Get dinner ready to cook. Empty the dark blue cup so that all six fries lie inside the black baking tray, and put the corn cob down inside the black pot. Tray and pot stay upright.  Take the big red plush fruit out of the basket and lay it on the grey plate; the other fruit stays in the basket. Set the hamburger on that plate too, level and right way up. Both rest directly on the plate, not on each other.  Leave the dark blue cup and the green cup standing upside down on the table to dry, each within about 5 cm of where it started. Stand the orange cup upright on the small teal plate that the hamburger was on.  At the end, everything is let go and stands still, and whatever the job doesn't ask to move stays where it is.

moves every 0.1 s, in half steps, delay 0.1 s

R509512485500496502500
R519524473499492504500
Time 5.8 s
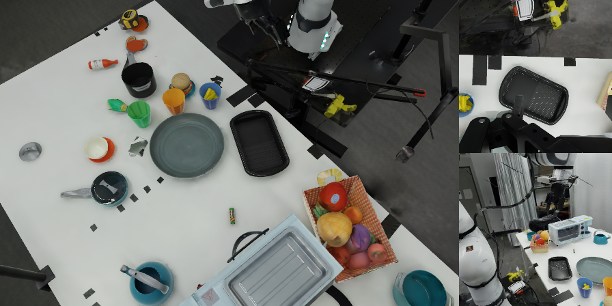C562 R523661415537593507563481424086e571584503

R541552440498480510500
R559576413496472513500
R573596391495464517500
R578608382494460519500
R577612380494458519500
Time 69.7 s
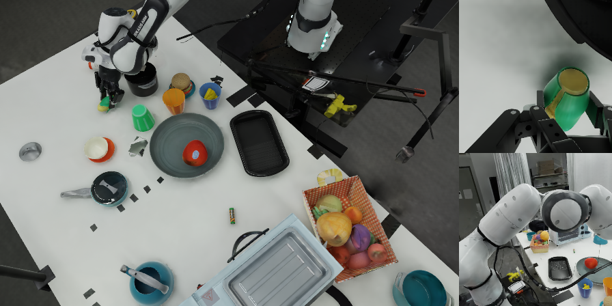C562 R387762442470590470570500429046e500640479

R504500503
R504500503
R504500503
R504500503
R504500503
R504500503
R504500503
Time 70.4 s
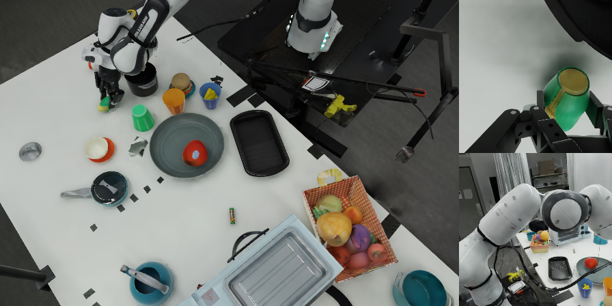C562 R387762442470591471570500429046e500640479

R504500503
R504500503
R504500503
R504500503
R504500503
R504500503
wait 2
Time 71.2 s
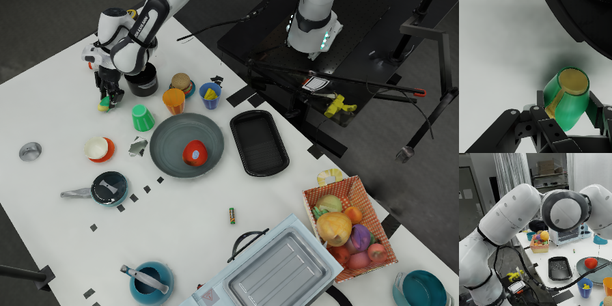C562 R387762443470591471570500429046e500639479

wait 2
R502484498
R502468500
R511426504500494498490
R519384510503492496490
R548356525512480490490
R576344542519468483490
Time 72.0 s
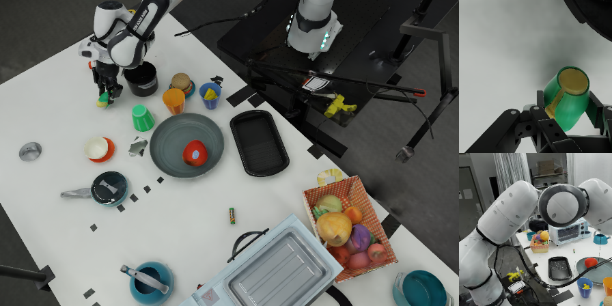C562 R388752445474592472574500432046e503632480

R609362561528456479490
R631386575535448476490
R635422575538444481490
R632448569538444483490
R607482548528452489490
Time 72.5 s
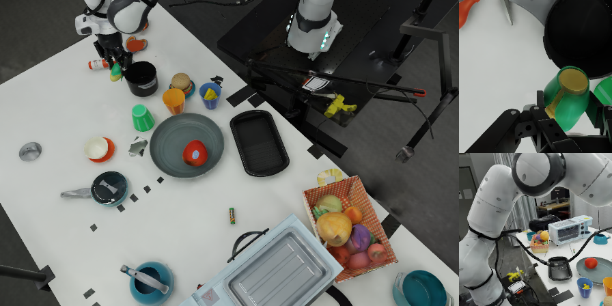C562 R407733460496599491590500457046e513615482

R585506534521458494490
R552516514513470498490
R528518503506480501490
R507506493499488504490
R494496489497492506490
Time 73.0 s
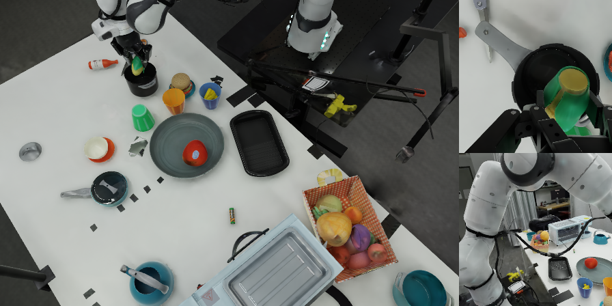C562 R420737466503600502596497471046e518610482

R488490486497492508490
R487488483497492508490
R487488483497492508490
R487488483497494508490
R489490484497494508490
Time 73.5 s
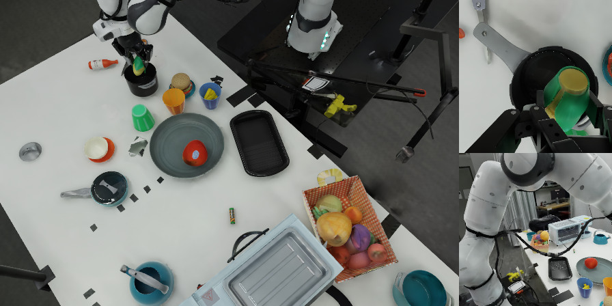C562 R419737466503600502596498473046e518610482

R492492486497496506490
R498496491
R503498496
hold
hold
